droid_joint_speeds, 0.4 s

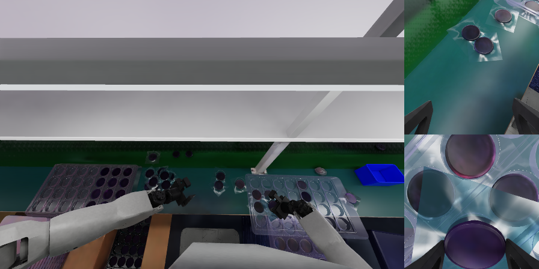R joints 24 -34 8 87 12 -28 38, 299 -367 59, 20 21 -96, 71 -70 -1, 62. L joints 20 60 -79 -104 42 7 -2, 353 139 194, 39 -60 -69, -82 -58 4, 84. Torso joints -30. Base. Camera 164 59 1012, 56 2 -83, 2 -100 -1

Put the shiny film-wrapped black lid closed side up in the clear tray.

[0.00, 0.00, 0.00, -0.04, 0.00, 0.03, -0.01, 0.44, -0.01, 0.02, -0.01, -0.03, -0.07, 0.01, -0.08, 0.06, 0.000, 0.000, 0.000, 0.000]
